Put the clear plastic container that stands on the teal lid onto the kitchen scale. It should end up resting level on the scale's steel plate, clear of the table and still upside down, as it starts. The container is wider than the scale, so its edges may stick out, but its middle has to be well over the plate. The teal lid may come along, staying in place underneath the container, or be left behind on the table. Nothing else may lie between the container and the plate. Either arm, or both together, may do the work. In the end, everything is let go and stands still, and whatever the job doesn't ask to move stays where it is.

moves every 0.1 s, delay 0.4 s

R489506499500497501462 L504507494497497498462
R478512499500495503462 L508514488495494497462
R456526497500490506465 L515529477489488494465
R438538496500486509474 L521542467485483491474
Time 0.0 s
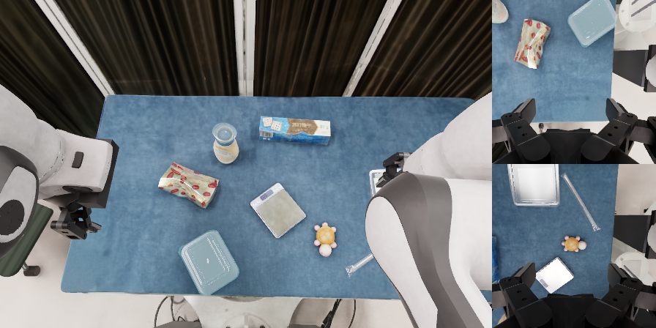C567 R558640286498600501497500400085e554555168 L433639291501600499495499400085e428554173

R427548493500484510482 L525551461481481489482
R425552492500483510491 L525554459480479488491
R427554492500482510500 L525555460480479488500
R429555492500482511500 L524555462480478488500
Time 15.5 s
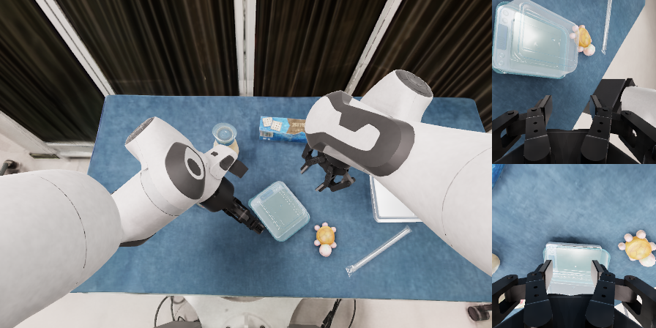C567 R537684318468593485561509421047e552552233 L502684290559574467551435444047e440551232

done
